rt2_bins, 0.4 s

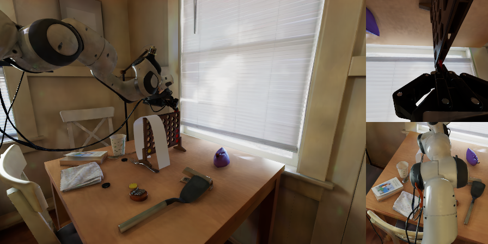R 888 249 264, 70 5 -71, -6 100 0, 6. Camera 184 -509 429, 69 69 -23, 70 -71 0

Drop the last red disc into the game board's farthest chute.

0 128 128 128 129 127 128 255
